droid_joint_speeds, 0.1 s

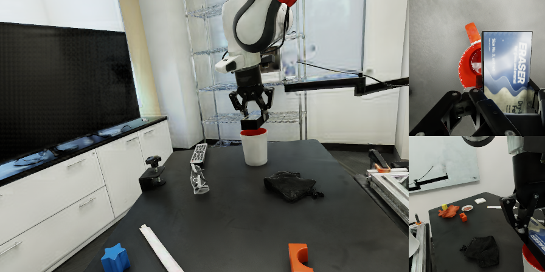R joints -14 2 -26 -138 -15 142 -99, 369 -344 159, -7 -17 -98, -94 34 1, 51. Camera 371 417 344, 21 -94 -28, -97 -18 -15

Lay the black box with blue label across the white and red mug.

[0.02, 0.00, -0.02, 0.01, 0.02, 0.00, -0.02, 0.86]
